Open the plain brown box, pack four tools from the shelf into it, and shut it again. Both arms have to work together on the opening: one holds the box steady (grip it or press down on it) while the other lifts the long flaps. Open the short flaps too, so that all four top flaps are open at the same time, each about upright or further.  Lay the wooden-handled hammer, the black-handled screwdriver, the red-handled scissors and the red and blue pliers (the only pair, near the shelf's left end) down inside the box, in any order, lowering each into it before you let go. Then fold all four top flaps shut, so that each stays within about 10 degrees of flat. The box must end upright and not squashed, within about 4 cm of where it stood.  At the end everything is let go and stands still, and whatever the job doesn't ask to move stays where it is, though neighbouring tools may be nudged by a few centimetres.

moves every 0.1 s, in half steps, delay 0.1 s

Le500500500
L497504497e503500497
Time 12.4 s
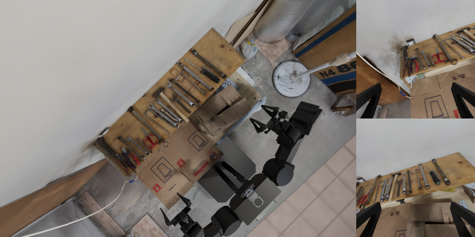C588 R595733263427531561569533565099e682754261 L490732157433535566575532558099e500749061

L495504496498498499500e505498494
L492508491497496500500e509498489
L488504486e514498483
L484508482497494500500e515502478
L481512479496492499500e518502478
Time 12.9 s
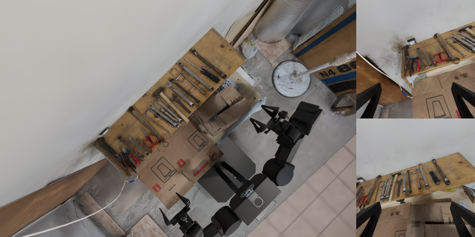C588 R595733263427531561569533565099e682754261 L488734157432535565574534559099e501748059

L479510481497494500500e518502478
L476512476500494500500e520506472
L474518472500492497500e521510471
L473524473498492496500e521510471
L474526474498494496500e520512472
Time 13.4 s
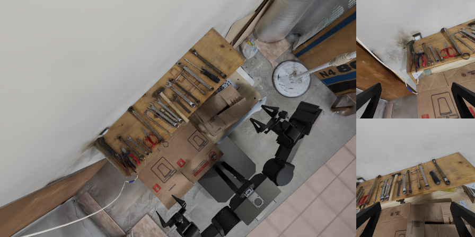C588 R595733263427531561569533565099e682754261 L483737152429536560570536561099e506749053

L473530473498494493500e521516471
L471532472501496493500e520522472
L472536475501496493500e517526473
L472542475502498488500e514530476
L475546483502500488500e512530479
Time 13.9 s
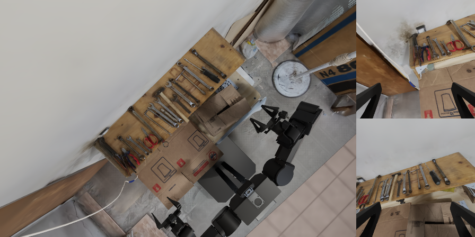C588 R595733263427531561569533565099e682754261 L477745147429540558570535562099e510753047

L476546486504500488500e509534482
L481552492504504488500e504536485
L484554497506506487500e502540488
L488556506504506485500e497540495
L493558515504508485500e492538501
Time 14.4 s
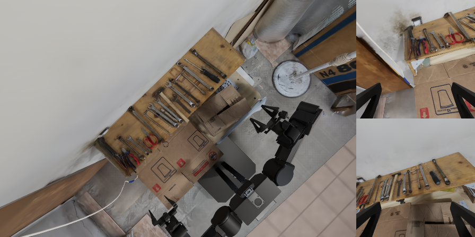C588 R595733263427531561569533565099e682754261 L473757146435544562575527560099e512761044

L500560523505512484500e489540504
L503558528507516485500e488542506
L507554533506516487500e484540510
L511550537507516485500e476542517
L517548542504516488500e470550525
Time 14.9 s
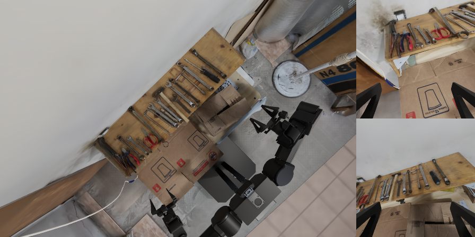C588 R595733263427531561569533565099e682754261 L474770153449547572585515551099e510766044

L524552550503520487500e461562533
L534544563503526490500e451570542
L542544572504528488500e444580550
L548548577504532488500e439590556
L555546582504534488500e437594562
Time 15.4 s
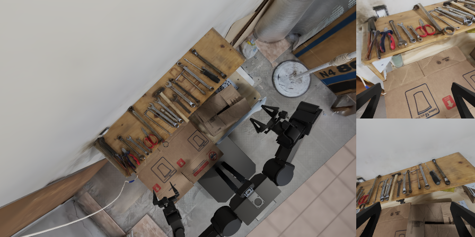C588 R595733263427531561569533565099e682754261 L479778162461548579591509540099e506764048

L557542579504532488500e439594564
L550532563500526490500e448588556
L539514544501518496500e462580544
L534520540499516494500e465576541
L540522540498518496500e466572542
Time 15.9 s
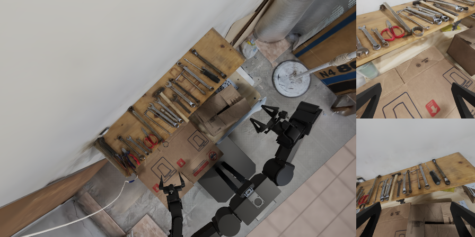C588 R595733263427531561569533565099e682754261 L490786177483548586598502518099e498766058

L536518534498518496500e470568537
L532516528497516497500e474564533
L526516526497512497500e476560530
L524514522498510499500e479556527
L522512518498508499500e482552522
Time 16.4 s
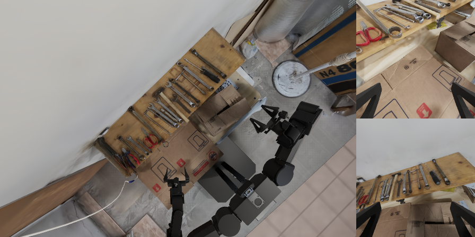C588 R595733263427531561569533565099e682754261 L499789184496549587600500505099e493765065

L517510514498506499500e485550519
L515508510498506499500e487548516
L512506507e490548510
L506502505e492548507
L506502505e492548507
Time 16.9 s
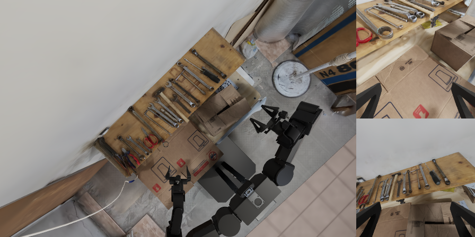C588 R595733263427531561569533565099e682754261 L501791186499550587600500501099e491765068

L503502503e493548505
L504502501e493548505
L503502503e493548505
L503502503e493548505
Le493548502
Le494548501
hold
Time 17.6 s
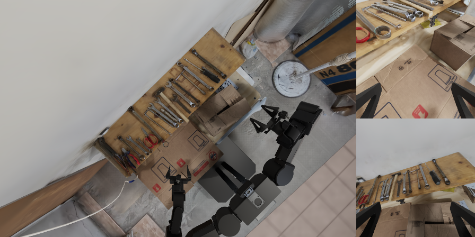C588 R595733263427531561569533565099e683755261 L502791187500550586600499500099e491765069

R507516508501494498460 L514504511500504500460
R513532513503490497460 L527510521499508502460
R533572532501484493460 L558526546499514502460
R544590535506476489460e636592420 L581534562499518502460e466466596
R560610550506476487460e685518346 L607546571497526500460e464456625
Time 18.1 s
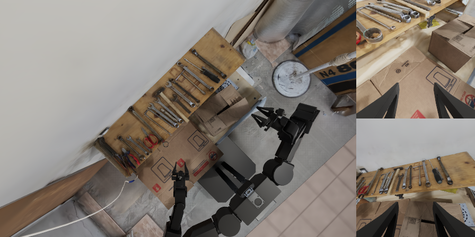C588 R596742266420532551559528575040e691764257 L507794193503550587600500497041e488765077

R572604560507480488468 L607546571496526502467
R577612580500486484487 L603552570494524501487
R566632581496484479500e539410410 L605556571494524501500e491468655
R560630576499480482500e506438464 L603558573494524498500e508458660
R564630580501480480500 L593552572492524504500
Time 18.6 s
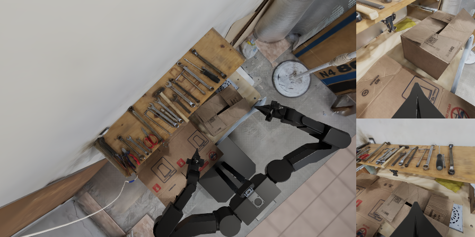C588 R607769274411537528535513593000e719758227 L534806212521551584597500476000e482758111

R563616581504480485500 L570538566496516502500
R564620580503480484500 L556538555497512500500e532478608
R558624575501480483500 L531530532498506499500e529466572
R555622575504480485500 L509516518498504506500
R545600565503484487500 L494498508
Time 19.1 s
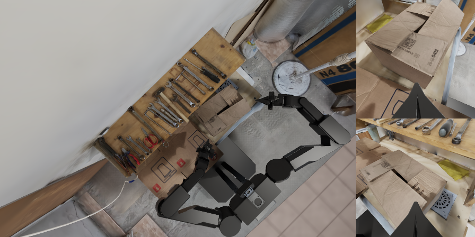C588 R620797286412548507509501600000e715756232 L551814225532553578593500462000e488751140

R541582558502490488500 L492502504e512472510
R525546536501494496500 L493500502e517464511
R514526524 L493498505
R508512509 L497500503
R505512504 L496504499
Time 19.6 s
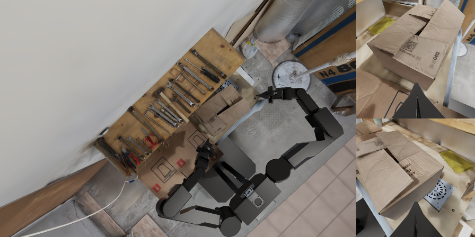C588 R626809295414552501501499600000e710760240 L550813225531553579593501463000e490746141

R505514504
R505512504
R505512504
R502510501
R500506500
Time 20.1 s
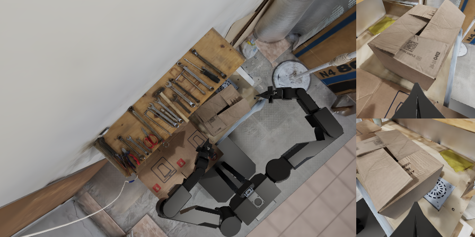C588 R627810295415552501501499600000e710760240 L550813225531553579593501463000e490746141

hold
hold
hold
R498514499500500503500 L497512507503500497500
R496528499501500506500 L493524515508500496500
R492558494498500512500 L484554526515500494500e502532535
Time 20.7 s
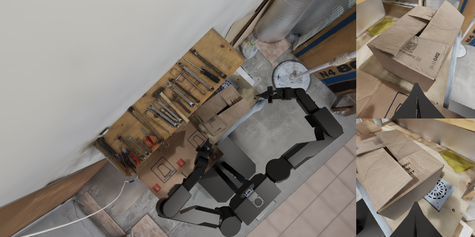C588 R626812295414551501501499600000e709761241 L549814226532551580593500463000e490747142

R488578490498498519500 L482574535520502491500e507542549
R484594485495498516500 L481588543517504495500
R480590489496500517500 L484590546516502493500
R473574489498500512500 L488576547511500496500e524548566
R466564491497500503500 L498564547506500499500e540520575
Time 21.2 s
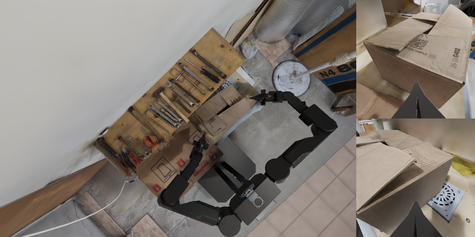C588 R622830293407536501501499600000e704765248 L546831235537532587592498461000e491760152

R462536490 L515536545503502505500
R463524488 L513518541
R473510486 L516512525e530496539
R478504480 L522504520e531486541
R477494474 L527496514501506506500
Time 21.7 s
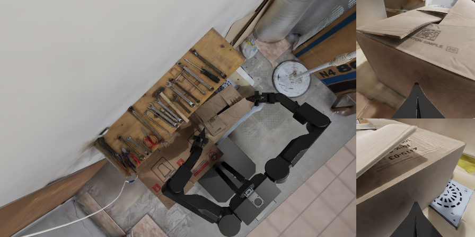C588 R616839293407536503502498600000e699770252 L548839243537531588592498462000e497764164

R476488473496496505500 L513484516
R478482477496496505500 L511478512
R479476478497496503500 L519472508e519470515
R484474485499496504500 L531472499e522468518
R486472489499496507500 L545474492503508503500
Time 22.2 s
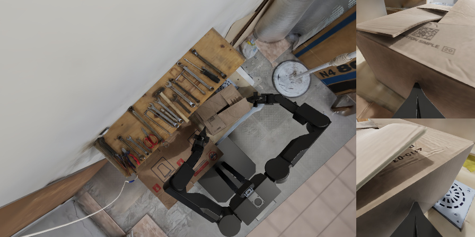C588 R614839292407537503503499600000e699770252 L549838245534532588593500464000e501762168

R487474494499494507500 L555484483501508498500
R487476500499496507500 L561486482500508497500
R485478506502498507500 L563488482501510496500
R483480505502496507500 L561488485503510497500
R482484501501496508500 L547494489503508497500
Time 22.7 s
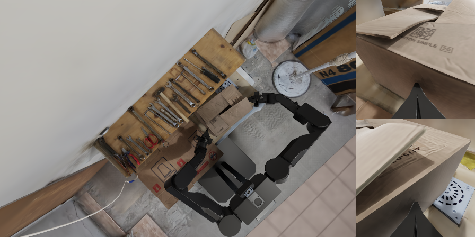C588 R616839293408538503503500600000e700769252 L553838242534533588593502464000e502760170

R480488502502496507500 L540498491501508496500
R493490505501494506500 L518498487501506496500e506494505
R508488509501494506500 L504494483501506496500e500488497
R525468523 L488472477
R545452536 L471446479
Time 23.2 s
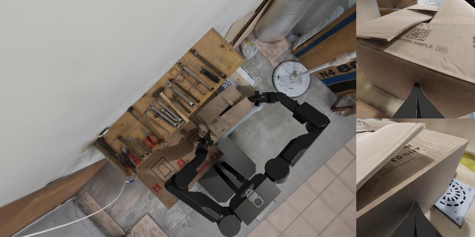C588 R617839293407536498499502600000e699770252 L556838239538532587592499461000e503758170

R545424543517502504500 L466414488
R545404543529500505500 L480402497502500504500
R523406526548486513540 L497410526500504510500
R502424517567476515540 L500422554497504513500
R482436501573470518540 L493456592495504522500
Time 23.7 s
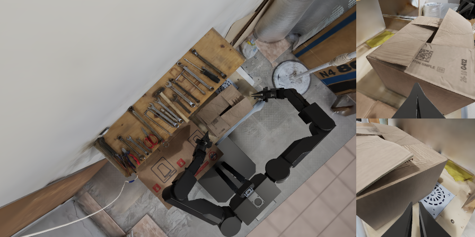C588 R627827299406534499490478597019e703766248 L551822239537537586592501460000e503744163

R470438486579464517540 L492474619493506528500
R469442481579462517540 L487484631492504532500e552502557
R471442482580460518540 L480480633495502532500e544514553
R474444484581462517526 L484480610499500520500
R476446486579464517512 L489494584497502516500
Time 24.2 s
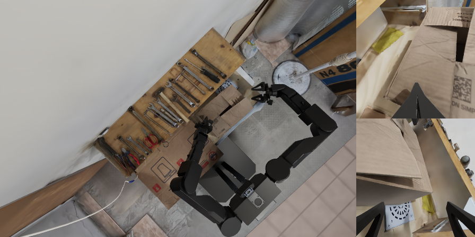C588 R623819299404528490471418550092e705765247 L547819264529554579588518455000e513740173

R476450486572466516500 L502494545
R478456490563470514500 L501490524505498497500
R482466493542482511500 L505492507
R484472497524490509500 L509492502e488512496
R492476501512494504500 L509492502e488512496
